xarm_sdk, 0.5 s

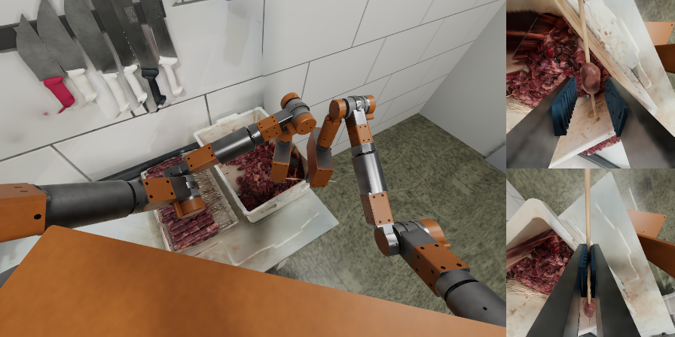R 495 -99 214, -1 0 -100, -99 -13 1, 2. L 483 9 223, -1 0 -100, -100 -2 1, 29. Base. Head 12 54. Camera 60 11 831, 57 11 -81, 20 -98 1
right.set_servo_cartesian([495.4, -98.7, 214.0, 179.6, 0.1, -82.7])
right.set_gripper_position(24)
left.set_servo_cartesian([482.9, 8.8, 223.2, 179.5, 0.1, -89.1])
left.set_gripper_position(283)
base.move(0.0, 0.0, 0.0)
head.move(12.1, 54.0)

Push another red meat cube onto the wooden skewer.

right.set_servo_cartesian([495.4, -98.7, 214.0, 179.6, 0.2, -82.6])
right.set_gripper_position(0)
left.set_servo_cartesian([547.3, 85.0, 210.5, 179.6, 0.1, -76.9])
left.set_gripper_position(267)
base.move(-0.1, 0.0, 0.0)
head.move(12.0, 54.0)
